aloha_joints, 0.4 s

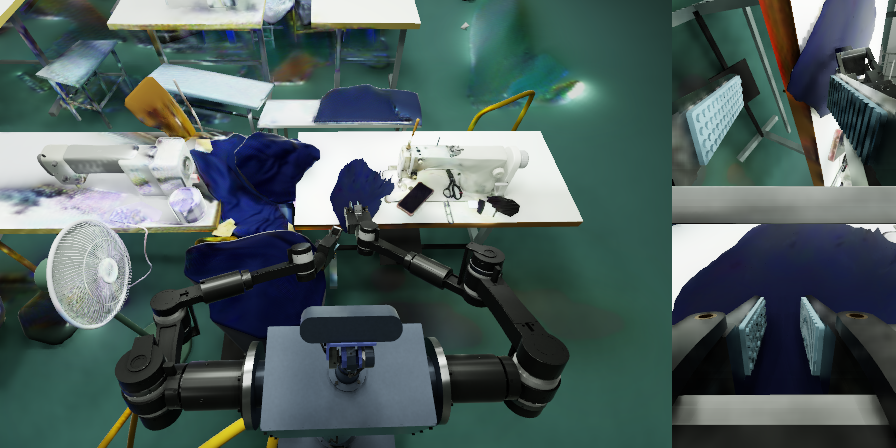R joints -26 96 -39 4 43 85, 749 -88 24, 88 3 -48, 4 -100 1, 25. L joints 22 77 -80 159 -50 23, 581 -14 45, 74 -32 -60, 55 -24 80, 58. Camera -136 38 1234, 55 -3 -84, -3 -100 2
[0.389, 1.350, -1.400, 2.780, -0.879, 0.398, 0.69, -0.446, 1.679, -0.680, 0.077, 0.755, 1.488, 0.29]

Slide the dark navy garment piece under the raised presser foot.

[0.390, 1.353, -1.398, 2.781, -0.876, 0.396, 0.70, -0.418, 1.613, -0.782, 0.120, 0.795, 1.462, 0.32]
